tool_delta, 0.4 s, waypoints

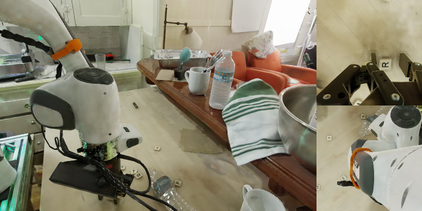R -118 456 338, -1 100 2, -97 -1 25, 42. Camera 474, 1 46 89, 100 -3 0

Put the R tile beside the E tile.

R500494503502501500499
